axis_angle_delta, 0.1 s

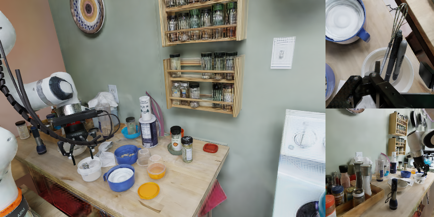R 275 26 93, -20 -36 -91, -87 49 0, 58. Camera -72 -607 516, 77 53 -35, 54 -84 -8

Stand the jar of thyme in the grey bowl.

position: -0.2 0.0 -0.2; rotation: 0.72 0.66 0.22 0.4; gripper: 7.0
